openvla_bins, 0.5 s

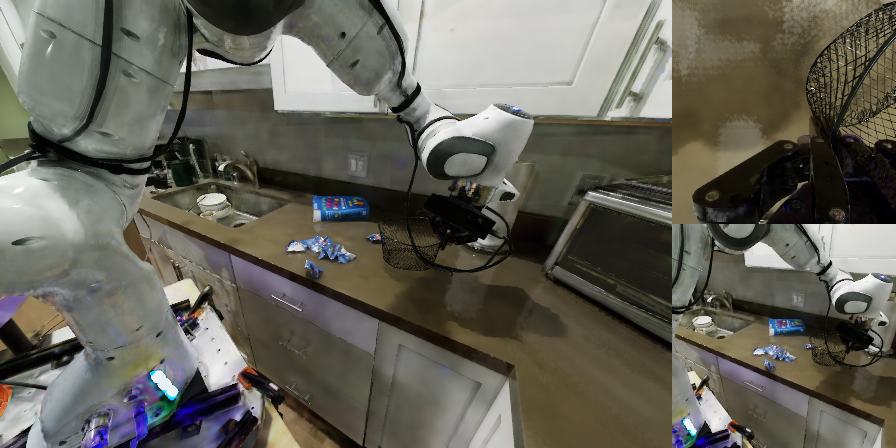R 293 56 628, -3 73 69, -73 -49 48, 4. Camera 448, 1 -89 -45

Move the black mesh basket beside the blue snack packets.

128 142 134 128 128 128 0
